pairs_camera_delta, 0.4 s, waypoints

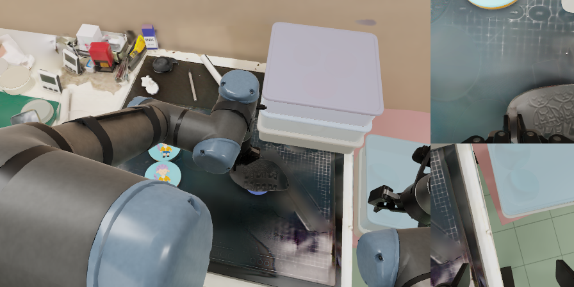R 387 153 743, 7 39 92, 91 35 -21, 88. L 45 58 918, 0 54 84, 99 11 -7, 10. Camera 875, 0 -53 -85

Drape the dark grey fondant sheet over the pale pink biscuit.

R: rotation rx=-0.1 ry=+0.1 rz=+0.2 | L: position x=-1 y=+5 z=+7 rotation rx=-0.1 ry=-0.2 rz=-0.2 grip=-1
